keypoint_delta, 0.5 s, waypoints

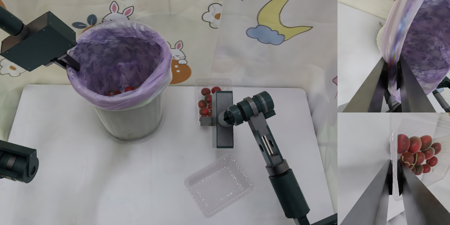R 146 873 462, 0 91 41, 0 -41 91, 6. L -250 665 518, 47 88 8, 87 -48 15, 8. Camera 942, 0 87 50, 100 0 0

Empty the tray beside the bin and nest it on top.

R506461494499497505499501497 L500500500495502499504498501
